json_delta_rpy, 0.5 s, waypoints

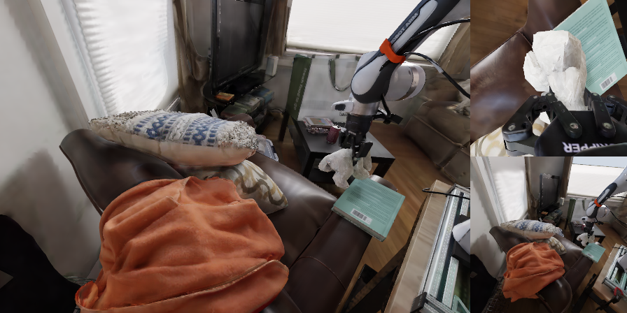R 370 -104 301, -19 10 -98, -79 57 21, 48. Camera 235 619 717, 57 -58 -58, -68 -73 7

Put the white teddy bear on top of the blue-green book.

{"arm": {"position": {"x": -79.1, "y": 17.7, "z": 12.4}, "rotation": {"roll": -4.0, "pitch": -1.7, "yaw": 11.7}, "grip": 0.11}}
